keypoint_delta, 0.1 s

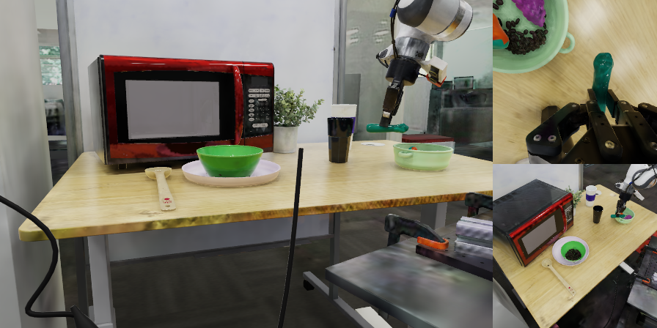R 368 92 1000, -29 95 -13, -43 -25 -87, 21. Camera 219, 0 20 98, 100 0 0

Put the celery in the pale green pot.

R547492533484494485505505520
